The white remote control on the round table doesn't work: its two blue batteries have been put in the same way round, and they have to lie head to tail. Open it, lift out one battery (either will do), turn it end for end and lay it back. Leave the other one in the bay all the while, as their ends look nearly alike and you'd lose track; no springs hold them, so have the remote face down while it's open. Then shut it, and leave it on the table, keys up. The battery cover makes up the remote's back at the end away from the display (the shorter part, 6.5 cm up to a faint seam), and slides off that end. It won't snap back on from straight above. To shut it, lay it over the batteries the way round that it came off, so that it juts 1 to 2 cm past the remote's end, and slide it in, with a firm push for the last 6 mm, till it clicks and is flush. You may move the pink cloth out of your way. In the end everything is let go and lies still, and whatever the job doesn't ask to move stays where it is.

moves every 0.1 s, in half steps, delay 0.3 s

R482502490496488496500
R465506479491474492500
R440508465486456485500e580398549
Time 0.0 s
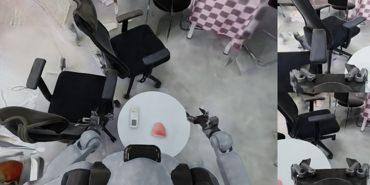C564 R585778355479559578597502525090e618729208 L450777358512560579599503483090e380735232

R423512454482442481500e594372578
R412516446479434479500
R413516447480436480500
R416516447479436481500
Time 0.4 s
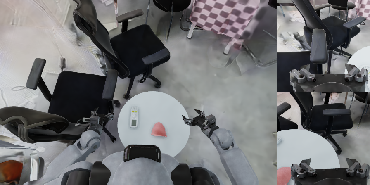C564 R575780349466567566588498548090e628717216 L450777358512560579599503483090e380735232

R417516448480436480500e529334691
R438514461485452481500e502352670
R458512469488466487500
R478508483494482495500
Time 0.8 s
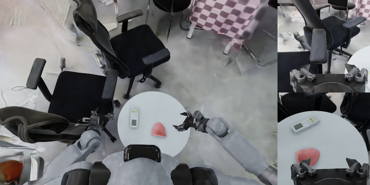C564 R556782338451580535556498583090e640693241 L450777358512560579599503483090e380735232

R497504497497494497500e494482522
hold
hold
hold
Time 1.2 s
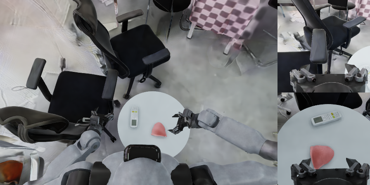C564 R548784333452586519537500593090e639674264 L450777358512560579599503483090e380735232

hold
R495510490502482494460
R490520484506464487460
R484536473511438478468
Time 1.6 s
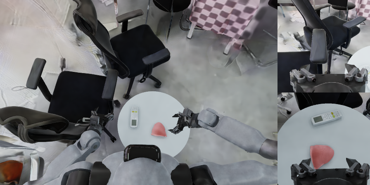C564 R549784333452586519537500593090e639673264 L450777358512560579599503483090e380735232

R478546465513418474488
R476550460512410468500
R476552463512410468500
R473550461512410471500
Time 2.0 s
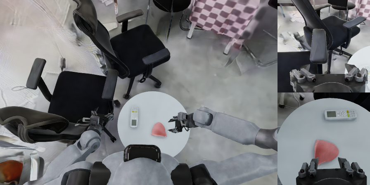C564 R546789329458590509503491600050e633666279 L450777358512560579599503483090e380735232

R473550461514410469500
R472550459514412469500
R472550456512412471500
R479554466513420477500
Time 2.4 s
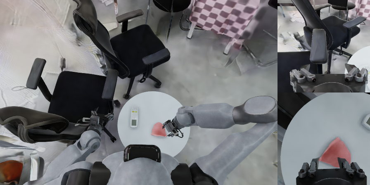C564 R542800323479598497439489578049e612657307 L450777358512560579599503483090e380735232

R484558475515428484500
R494554495512448492500e436546539
R499544507510466495500e476546521
R501524538508486497500
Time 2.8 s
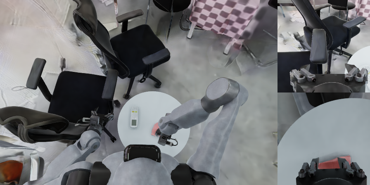C564 R538810317499600503404498527049e585658327 L450777358512560579599503483090e380735232

R495510554504494498500
R492502578e521504494
R489498591506500500500e527508494
R487498596506502502500
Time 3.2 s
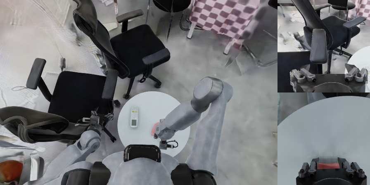C564 R537818320501600508400501506049e577665331 L450777358512560579599503483090e380735232

R487500593
R490500596507502501500
R489498597507502501500e507516501
R488500589e511522502
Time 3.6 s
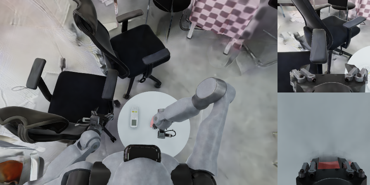C564 R536818335501599510400501505049e580665331 L450777358512560579599503483090e380735232

R492500594504502501500
R491498577
R492498557
R495500527e507516501
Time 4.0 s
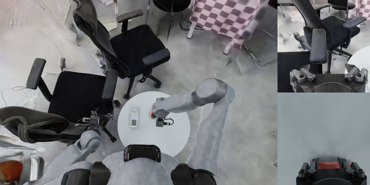C564 R534818355501599513400501505049e580668331 L450777358512560579599503483090e380735232

R496500510e513512498
hold
R496500502
hold
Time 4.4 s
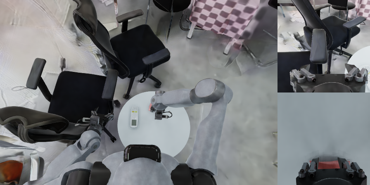C564 R533818365501599514400501506049e580670332 L450777358512560579599503483090e380735232

hold
hold
hold
hold
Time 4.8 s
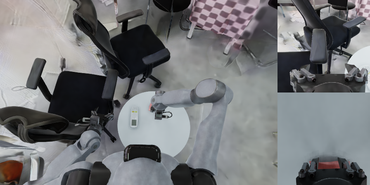C564 R533818365501599514400500506049e580671332 L450777358512560579599503483090e380735232

hold
R495486490
R492472482
R462458477500498500525
R437452474500498500525
R401456479499498501517e471504509
R384466486496498502500e460524515
R372474488495500503500
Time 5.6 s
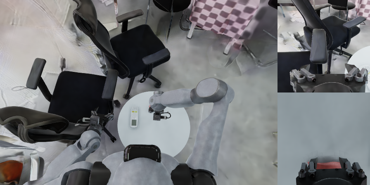C564 R529812361502599514400501506063e579668332 L450777358512560579599503483090e380735232

R376474492496500502500
R403478497e458534514
R431484500499500501500e481542510
R464494498
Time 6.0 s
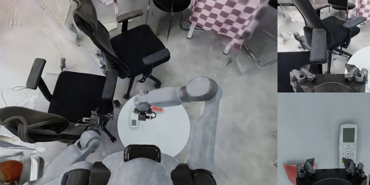C564 R506805357501599511400501505073e570670334 L450777358512560579599503483090e380735232

R486498501
hold
hold
hold
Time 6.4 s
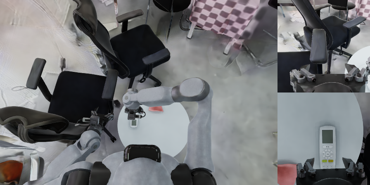C564 R494803357501600510400500505073e564675336 L450777358512560579599503483090e380735232

R500520494500500500495
R499540492500500500495
R501562490e504566504
R501572493e507580504
R499558492
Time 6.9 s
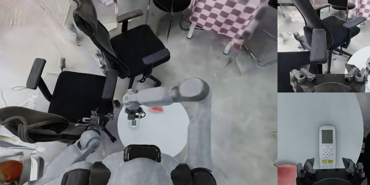C564 R494804357501599510400500505072e564676336 L450777358512560579599503483090e380735232

R499534499
R499514504
R501506501e507514498
R500500503500500500467e510518498
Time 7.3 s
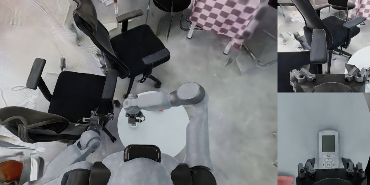C564 R494816355501600509400500505069e564688337 L450777358512560579599503483090e380735232

R500500500499500501467
R499500501500500500477
R499500501500500500486
R500500500500500500485
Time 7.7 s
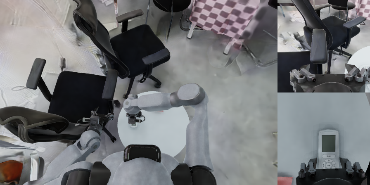C564 R494818356501600510400501505059e565691337 L450777358512560579599503483090e380735232

R501500501500500500485
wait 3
R503482500502500504490 L514500496498500490484
R507466498502502507490 L528500490496500480484
R517442496505504515490 L548500481494500465489e484476500
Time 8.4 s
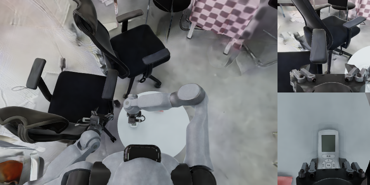C564 R494818356501600510400500505051e566691337 L450777358512560579599503483090e380735232

R522428493509506524490 L568500475491500452500e484474494
R541434490512508535490e644474451 L580504467490502445500
R546444484514508544490e666490427 L587504465488502441500
R558454477511512547490 L583508467486500440500
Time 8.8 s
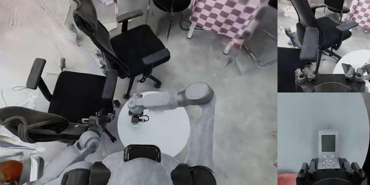C564 R497810356493599512401492507051e577687334 L458777355524559577597482484075e380734230

R558456474511512547490 L583506467486498437500
R560458478514512547490 L584510465486498437500
R558458477514512547490 L588512463486500437500
R559460475511512547490 L588512463486500437500
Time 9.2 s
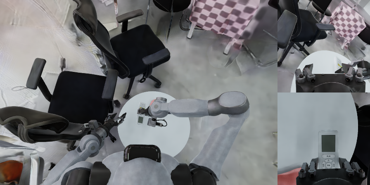C564 R505800355467592523407464511051e604684322 L475777349547550573583446484075e383735225

R561460479513512549490 L588512463486500437500
R563462483513514549490 L588514463485502436500
R564464485511514547490e536500401 L588514463485502436500
R566464489513514546490e521496428 L589514466485500439500
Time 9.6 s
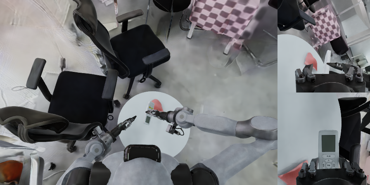C564 R518789353437568538431429511051e631687291 L496776341568526569543410491075e394743216

R567464490514514544490 L591514463485502439500
R555476490511510533490 L573514471489502453500
R541490490506508524490 L553516480489500467500
R520494496502504513490e498496509 L528508490495500482500
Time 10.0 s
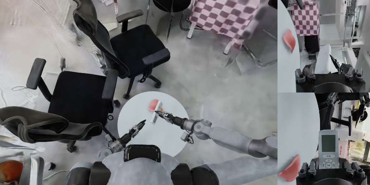C564 R528780350423541549458410508051e639688272 L512776335574501567503400498075e406751212

R508504499e498492511 L511506496
hold
R499496501
hold
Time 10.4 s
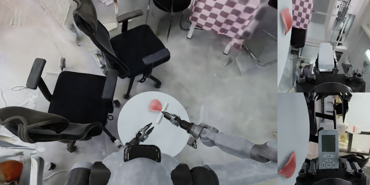C564 R537776348420523555476403506051e640688268 L523777330573485567476403505075e417757212

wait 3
L516498509500500500494
L531496519500500500494
L544492531500500500495
L549492538
L539490529
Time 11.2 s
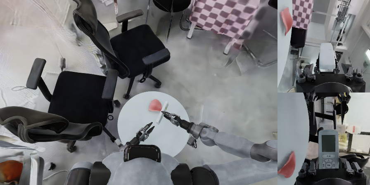C564 R537776349420523555476403505051e640688268 L525777332573485567476403505071e419758213

L524494518e499514531
L512500508e489506522
L506502500
L503502497500500500466
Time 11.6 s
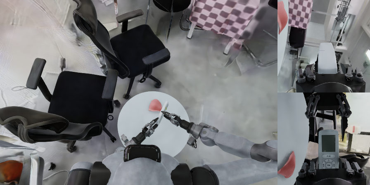C564 R537776349420523555476403505051e640688268 L533775338573485567476403505068e425763217

L501502499500500500466
L501502499499500501476
L501502499499500501486e492500506
L500502500500500500486e492500506
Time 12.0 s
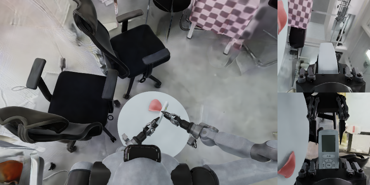C564 R537776349420523555476403505051e640688268 L534775339573485567476403505054e424763220

L501502499500502500486
hold
hold
hold
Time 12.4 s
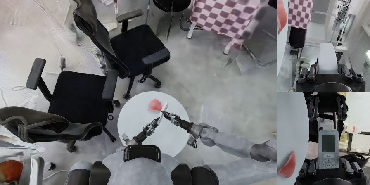C564 R537776349420523555476403505051e640688268 L534775339573485567476403505049e423763221

R500500500500500500523
R500500500500500500523
R500500500500500500519
R500502500500500500506 L499496501
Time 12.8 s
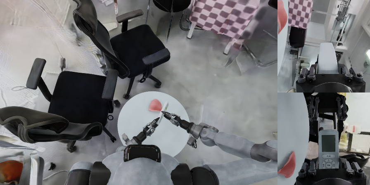C564 R537776349420523555476403505053e640688268 L534776339573486567476403505049e423763221

R520496486 L499496501
R541492472
R558494468493506493500e511486406 L500508500510502509490e479500524
R558494468485508490500e507494378 L500520500520506520490e468502536
